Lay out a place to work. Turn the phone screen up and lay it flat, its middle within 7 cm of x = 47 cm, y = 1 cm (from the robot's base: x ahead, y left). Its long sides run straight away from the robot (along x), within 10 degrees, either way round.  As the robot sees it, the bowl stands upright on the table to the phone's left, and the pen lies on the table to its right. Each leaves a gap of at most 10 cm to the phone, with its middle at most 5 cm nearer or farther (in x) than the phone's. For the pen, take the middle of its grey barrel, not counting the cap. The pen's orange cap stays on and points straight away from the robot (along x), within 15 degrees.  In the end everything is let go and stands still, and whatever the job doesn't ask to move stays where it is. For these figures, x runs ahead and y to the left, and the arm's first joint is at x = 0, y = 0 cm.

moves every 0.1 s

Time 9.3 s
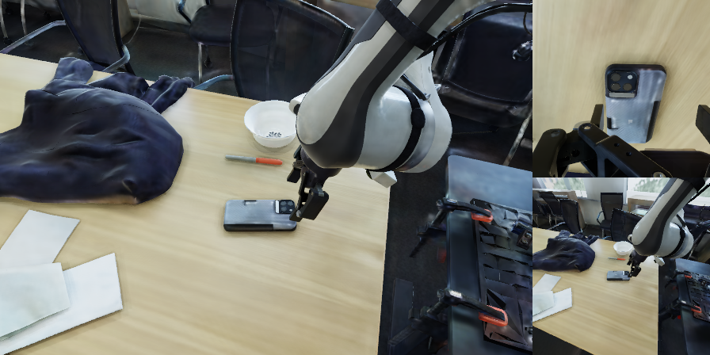C548 R510629351466594500500500400088e590481328

hold
hold
hold
R498512503
R496522505
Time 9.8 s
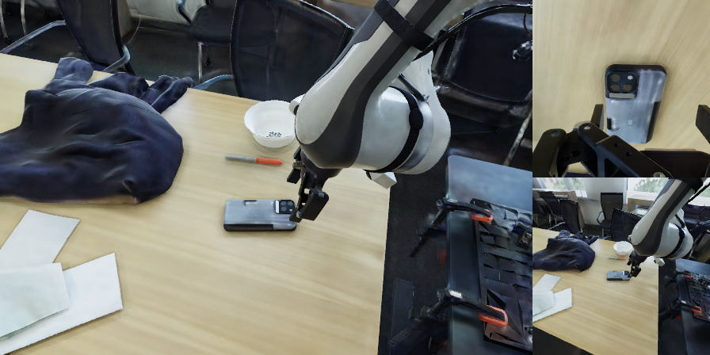C548 R510630351466594501500501400088e589482330

R495529508
R494530509
R493528507
R493523504
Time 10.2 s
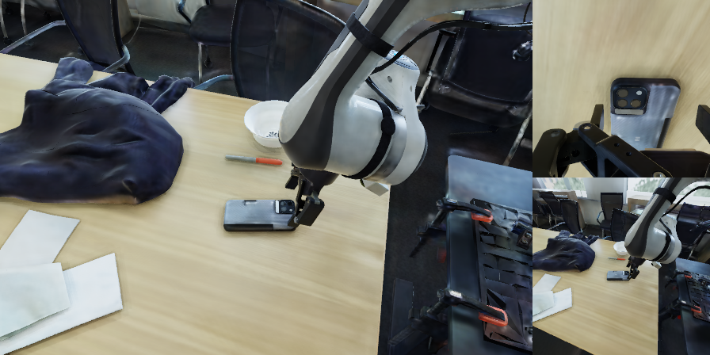C548 R509637353466594501500501400088e585488339

R494519501
R495515500
R496513500
R496511500
